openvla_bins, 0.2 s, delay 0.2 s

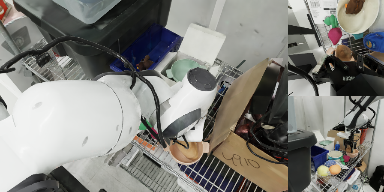R 124 136 840, -2 51 86, 78 -53 34, 65. Camera 856, 0 -51 -86

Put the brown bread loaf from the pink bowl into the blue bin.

128 128 128 127 128 128 31
